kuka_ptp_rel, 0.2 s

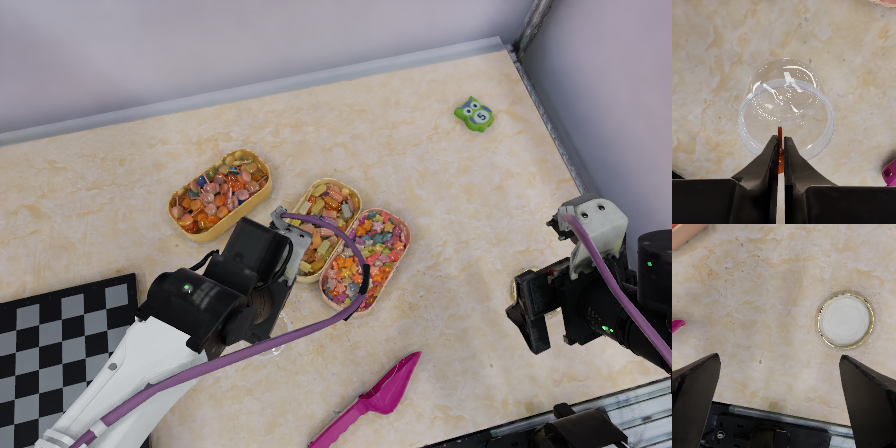R joints 0 47 57 -61 -6 -8, 203 -292 199, 62 11 -78, 18 -98 0, 86. L joints -40 102 82 -53 -1 -1, 280 75 98, 21 -18 -96, -64 -77 0, 2. Camera 152 0 740, 36 -10 -93, -24 -97 1

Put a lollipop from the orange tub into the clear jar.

L: PTP_REL {A1 0.21, A2 0.58, A3 -3.05, A4 3.61, A5 0.04, A6 0.23}
L: GRIP(0.0)
